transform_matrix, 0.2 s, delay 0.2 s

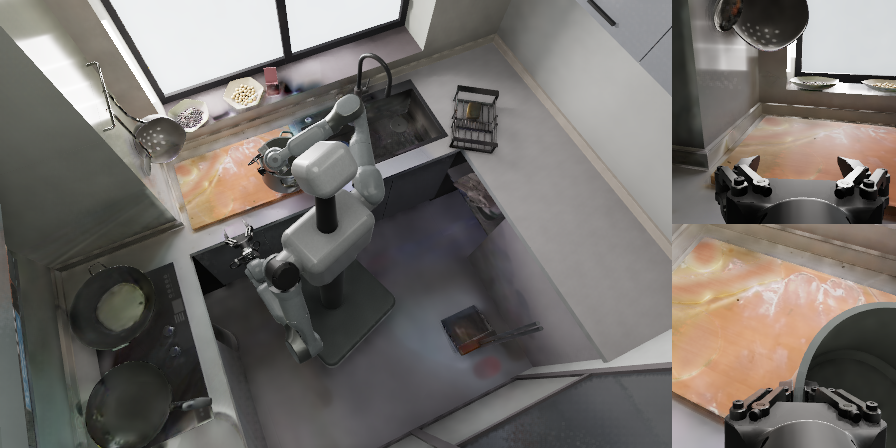R 531 -79 193, 50 2 -87, 4 -100 0, 12. L 415 194 173, 95 -19 -24, -19 -98 3, 89. Camera -395 335 1776, 28 -27 -92, -69 -72 0
right matrix: 0.866 0.037 0.498 0.531 0.033 -0.999 0.018 -0.079 0.499 0.001 -0.867 0.193; gripper: 0.012
left matrix: 0.238 -0.189 0.953 0.415 -0.019 -0.982 -0.190 0.194 0.971 0.027 -0.237 0.173; gripper: 0.089

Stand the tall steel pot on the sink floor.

right matrix: 0.868 -0.016 0.497 0.529 -0.014 -1.000 -0.007 -0.155 0.497 -0.001 -0.868 0.205; gripper: 0.000
